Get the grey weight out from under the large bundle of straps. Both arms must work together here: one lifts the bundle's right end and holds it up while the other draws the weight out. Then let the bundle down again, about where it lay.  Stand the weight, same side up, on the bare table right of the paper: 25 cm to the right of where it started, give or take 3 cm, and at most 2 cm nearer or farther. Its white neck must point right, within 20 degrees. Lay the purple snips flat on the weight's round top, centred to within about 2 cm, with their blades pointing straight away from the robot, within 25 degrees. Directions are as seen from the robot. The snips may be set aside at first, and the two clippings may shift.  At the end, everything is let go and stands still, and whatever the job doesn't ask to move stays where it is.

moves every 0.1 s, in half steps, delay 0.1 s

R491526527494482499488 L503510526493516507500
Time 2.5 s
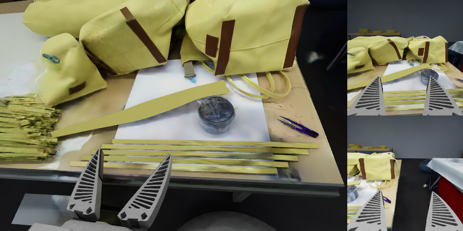C556 R603571265513533593599500486119e561525108 L473574281511536593599501488119e450521119

R481552553489464495488 L509522553486530514500
R474564578487452494478 L518520578484540518500
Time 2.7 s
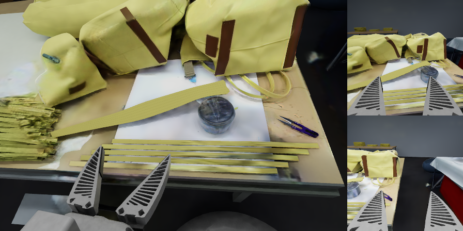C556 R602575268506537593600499495109e566531110 L472577284516541590598504481119e447526123

R471568588485448494485 L520518590482546520500
R472568594485446492478 L518518596482548520500
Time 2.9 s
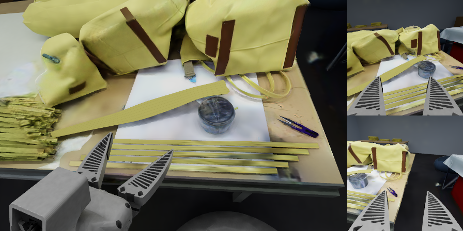C556 R598583275490542590599497512093e579545118 L474581291526549583594508466119e437538136

R474568596485444492485 L515516601483550522500
R478570596487444490477 L509518602483550524494
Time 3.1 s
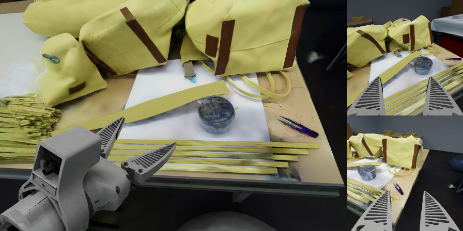C556 R595591283473548584595497532077e596555131 L477585299537557573586510449119e424545157

R478570598487442490485 L503518602483548526494
R484564595487446490479 L500520599481548527495
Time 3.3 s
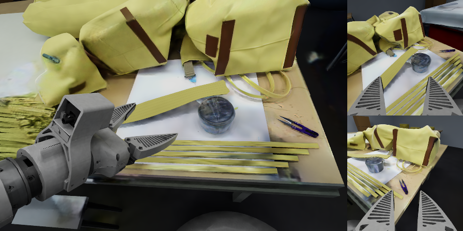C556 R590601291458554573586498551060e611559147 L479589308544565561574512434114e412542179

R492556598489452489487 L495514601483548526500e454366706
R493542588493464493487 L490506610485546526500
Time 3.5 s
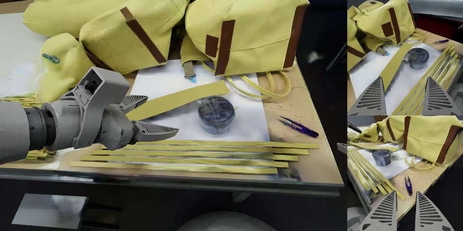C556 R586610298445559559574501567045e621559163 L481594314549574546560510420111e406532200

R498530583499476492494 L483496619487544526500
R491518560501488496500 L486488625487546524500e561426694
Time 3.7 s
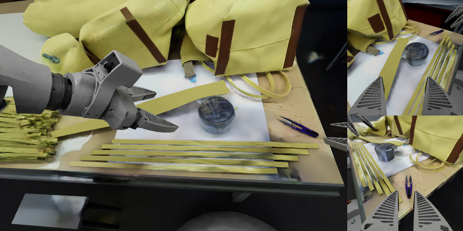C556 R584616304440562550565502576037e625559177 L482599320550581532546507411111e405522218

R491508543 L489486634485550526500e595438704
R490504519 L494484626487548524495e609436690
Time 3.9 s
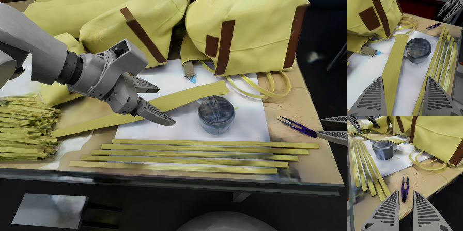C556 R584618309439563549563501578036e625559184 L482602327548585521534504406111e410517232

R495500509 L501478615489546522495e620404678
R501498506 L501464587496530515500e586416618
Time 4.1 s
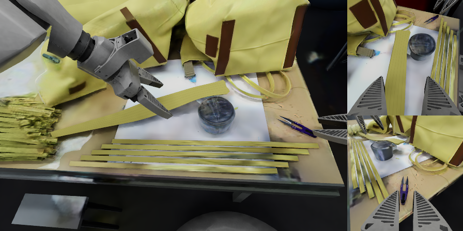C556 R583618311439562549563501578036e624559186 L482606334545589509521499402107e418513246

R501498504 L496450565505514507500e544444557
L503460536508502501500
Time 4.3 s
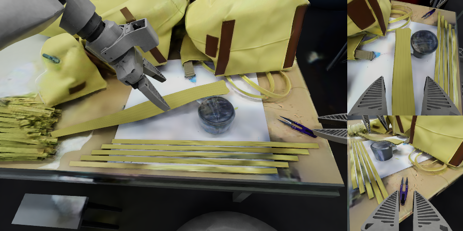C556 R583618311439562549563501578036e624560186 L481603340542591504512499401106e425507256

L501492506
hold
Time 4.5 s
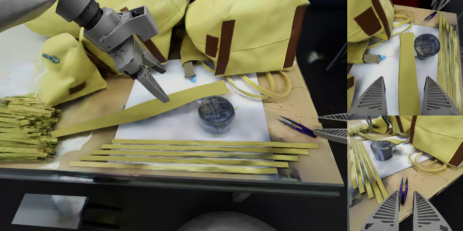C556 R583618311439562549563500578036e624560186 L482600343541591505512501401106e426505257

hold
hold
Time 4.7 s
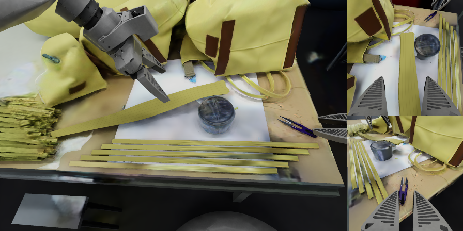C556 R583618311439562549563500578036e624560186 L482600343541591506512501401106e426505257

hold
R498502496
R495502493500502500500
R493506489500504500500
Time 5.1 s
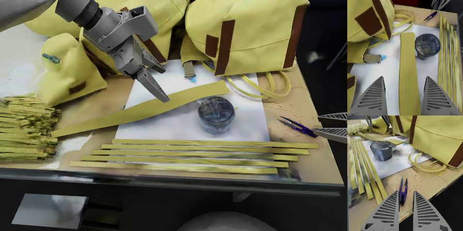C556 R582618311439562549563499578036e624560185 L481600343541591506512501401106e426505257

R494508487498506500500
R496508486
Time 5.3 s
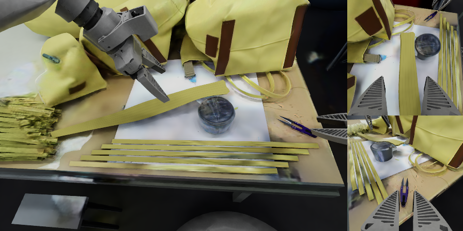C556 R581618311440562551564499577036e623560184 L481600343541591506512501401106e426505257

R501512490
R503514494
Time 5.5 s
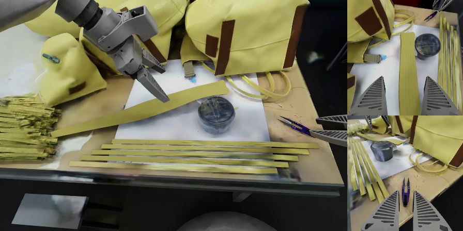C556 R581618310440562551564499576036e623560183 L481600343541591506512501401106e426505257

R503516496
R501514496
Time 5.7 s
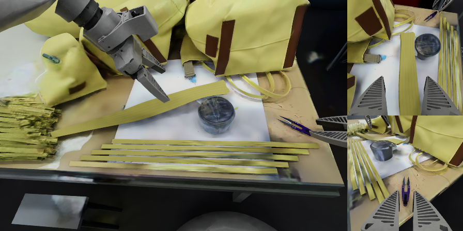C556 R581619310440562551565499576036e623560183 L481600343541591506512501401106e426505257

R501516496
R501516496
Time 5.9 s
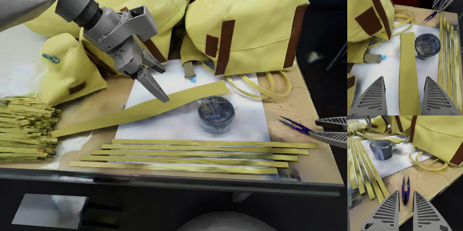C556 R581620310440562551565500576036e622561183 L481600343541591506512501401106e426505257

R502516498
R502512498
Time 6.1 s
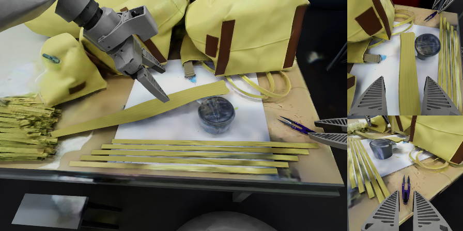C556 R581621310440562551565500576036e622561183 L481600343541591506512501401106e426505257

R502508498
R502506500
